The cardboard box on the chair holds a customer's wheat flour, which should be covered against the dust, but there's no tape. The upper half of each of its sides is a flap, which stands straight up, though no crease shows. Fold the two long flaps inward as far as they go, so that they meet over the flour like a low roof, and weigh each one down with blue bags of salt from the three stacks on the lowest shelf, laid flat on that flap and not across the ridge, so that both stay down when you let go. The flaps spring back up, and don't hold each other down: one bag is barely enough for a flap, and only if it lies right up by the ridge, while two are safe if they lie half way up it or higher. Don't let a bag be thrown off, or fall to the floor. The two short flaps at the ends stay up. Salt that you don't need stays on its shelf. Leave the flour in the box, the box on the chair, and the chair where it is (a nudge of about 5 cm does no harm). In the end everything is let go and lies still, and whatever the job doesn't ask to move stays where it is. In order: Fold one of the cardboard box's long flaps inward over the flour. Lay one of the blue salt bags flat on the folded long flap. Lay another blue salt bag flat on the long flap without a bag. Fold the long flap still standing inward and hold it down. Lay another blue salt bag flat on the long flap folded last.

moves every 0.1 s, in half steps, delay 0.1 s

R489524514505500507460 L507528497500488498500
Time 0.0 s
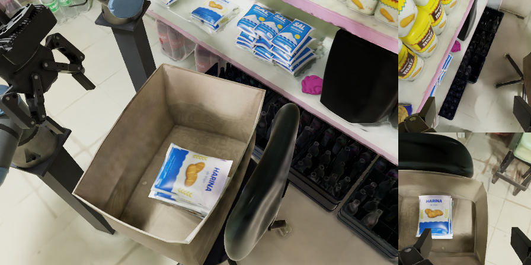C558 R438617333542589483463499407087 L499618506541589483465499406087

R477548526509500514460 L513554494503476494500
R460584547517500526460 L522594490504460491500
R450600556521500531460 L527612487504452489500
R444616567526502536460 L529632485504444489500
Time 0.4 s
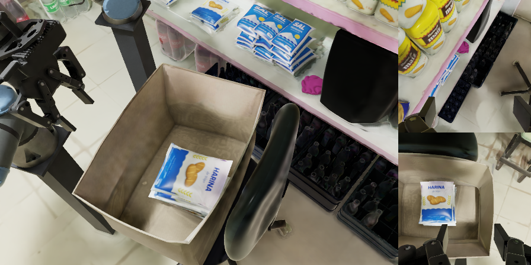C558 R433627338532594489463502407050 L502629505547588492481501402087

R442620566526502536460 L531636486504442489500
R442620568525502538471 L531640486507440487500
R442620568525500538485 L531640486507440487500
R441622570525500538495 L532640484507440487500
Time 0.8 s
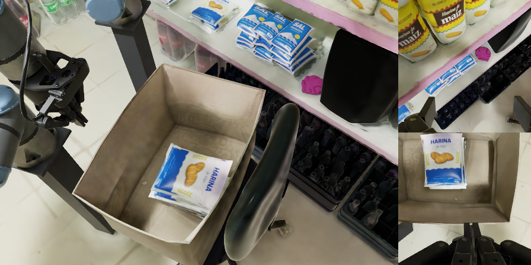C558 R423648350510599504461508408002 L507654502553584514518505402087

R441622570526500536500 L531640486505440487500
R442620568526500536500 L531640486505442487500
R444620567526500536500 L531640488505442487500
R452620556521500531500 L536638491507448487500
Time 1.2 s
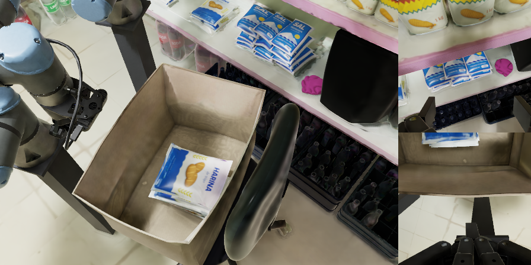C558 R412670363487597521458514410000 L513679500550579536554505416087

R461618545517500526500 L540636494507452487500
R476612528509500514500 L547634499509462487500
R486610518506500509500 L551634502509466485500
R495592507 L557632509509476485500
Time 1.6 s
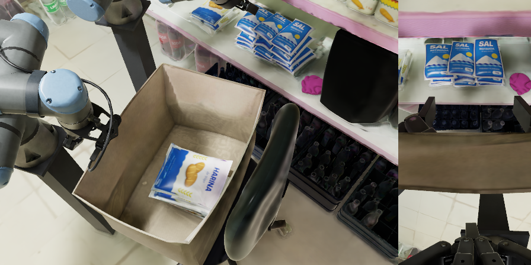C558 R406691371474592530456516412000 L520704499543573553576503435087

R495576503 L560630514509482485500
R498540502 L569624522511494486500
R500518502 L572620526515500487500
L577616533517510487500
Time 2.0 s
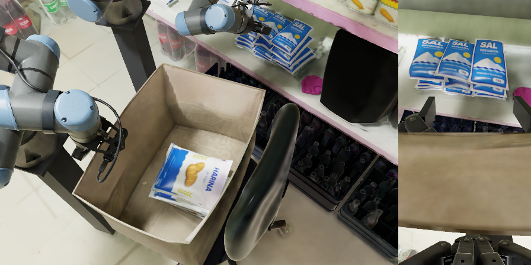C558 R405703371473591530456516412000 L532727501544565562582499442087

L581616536516514489500
L578608538514518489500
L575602535514516491500
L556580527512514492500
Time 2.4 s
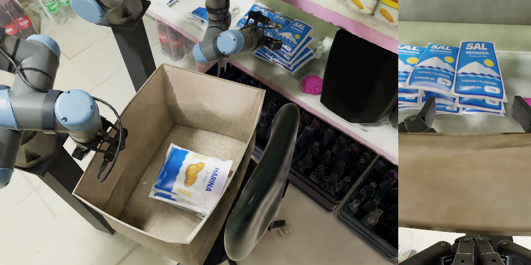C558 R405703371473591530456516412000 L546747508554555563576499435087

L543564521509510496500
L520532510505504497500
L509514504
hold
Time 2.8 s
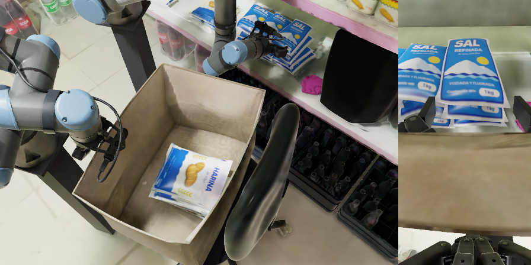C558 R405703371473591530456516412000 L553757511560550563573500431087

hold
hold
R520498490 L513512515500498500495
R540498481 L529522528500494500495
R561496471502502492500 L546532544500490500500
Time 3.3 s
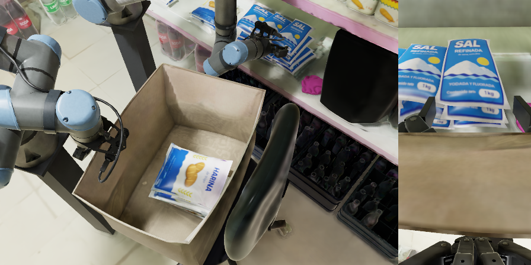C558 R407703371473591530456516412000 L555758512559550563573500432085

R565498472503504486500 L550534546500488500500
R571500469505506474500 L548534546500490500500
R573502469508508471500 L541532541500494500500
R573508469509510465500 L536528536
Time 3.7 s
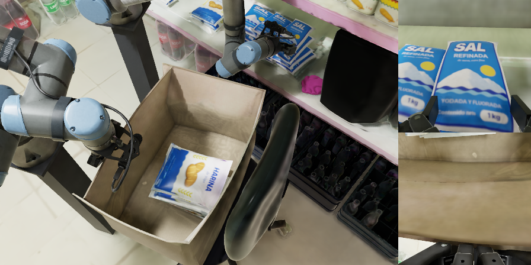C558 R419703366483593533456523413000 L563764520555550567577500437082

R571516469510512467500 L534528533
R569526471511512465500 L531524529
R569532471510512467500 L529522528
R560540475510512467500 L517514516
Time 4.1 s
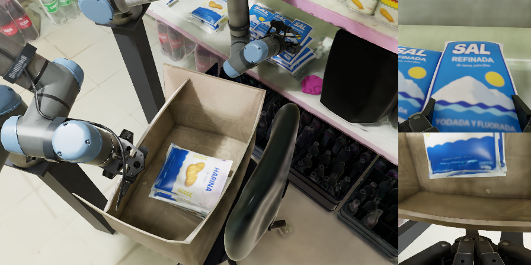C558 R433706360506592540456538419000 L569769526554550567578500437083

R558544477512512472500 L509508508
R547548481511512474500 L500502500500500500460
R542548484510512478500 L500502500500500500460
R529544487510510480500 L500502500500500500460
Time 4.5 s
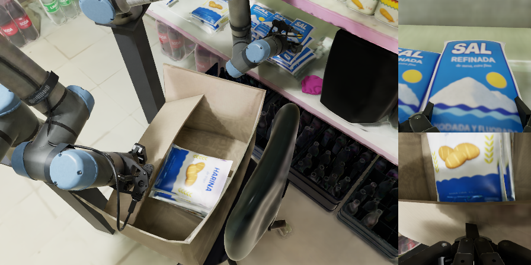C558 R443714356526586545459551425000 L571770528555550567578500437080

R525538489509510483500 L500502500500500500460
R518532491507508487500 L495488493500500500460
R513528494506506491500 L491476486500500500460
R507516497503502494500 L487466483500500500460
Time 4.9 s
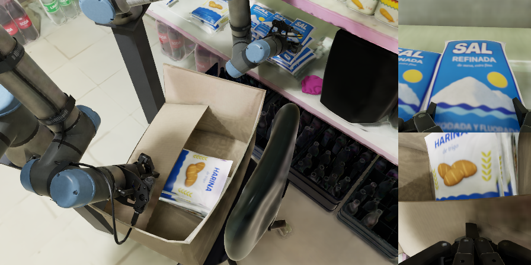C558 R448721354537580547460559430000 L570770527554550567578500437076

R502506498 L493462484
L498472491
L501484496
L502492500
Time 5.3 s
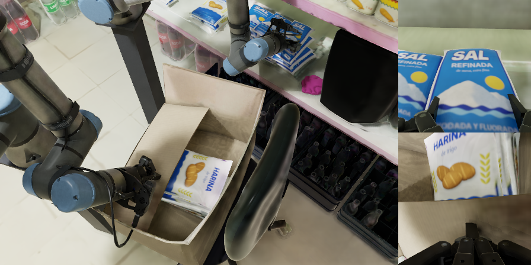C558 R448722354538579548461561431000 L568765525554550567578500437075

L502492500
L504492501
L504492501
L502494500
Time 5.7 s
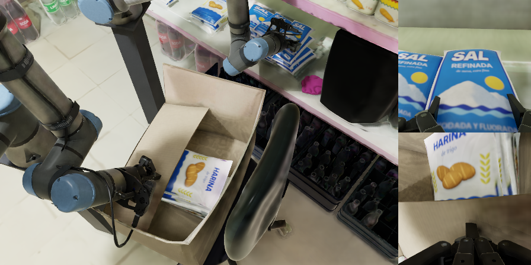C558 R448722354538579548461561431000 L568765525554550567578500437074

L502496500
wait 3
L502508500
L502516502
L500520502
